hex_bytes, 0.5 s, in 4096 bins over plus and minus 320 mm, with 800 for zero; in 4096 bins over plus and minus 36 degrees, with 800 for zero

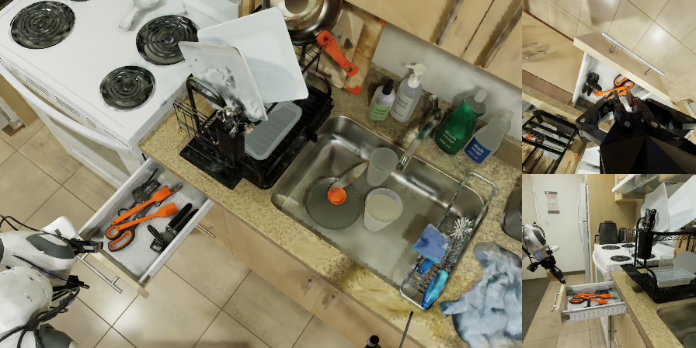R -485 1248 387, 28 91 32, -96 25 15, 23. Camera 1273, -1 90 44, 100 1 0

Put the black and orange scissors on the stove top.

78E7E69A874390ECA2BA0
